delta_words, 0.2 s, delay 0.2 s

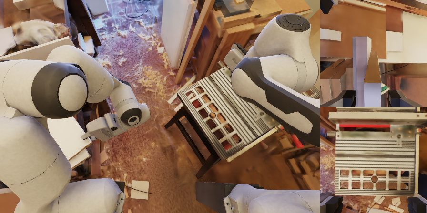R 288 586 318, 1 100 -1, 52 -1 -86, 77. L -312 778 165, -90 1 -44, 0 -100 -1, 37. Camera 852, 0 93 37, 100 0 0

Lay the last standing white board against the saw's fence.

R right 0 tipaway 0 open 1 L right 61 up 6 away 36 tipaway 0 open 1
